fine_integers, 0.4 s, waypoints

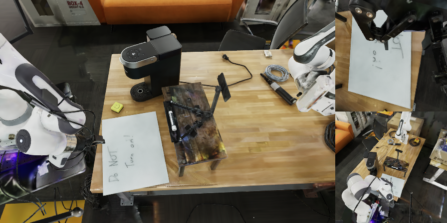R 272 -236 95, 43 19 -88, -90 17 -40, 79. Camera 423 -711 952, 22 50 -84, 92 -40 0
27240,-23631,9503,-17574,20045,-2004,7861

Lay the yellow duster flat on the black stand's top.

32408,-16637,8033,-22522,18318,1049,7843
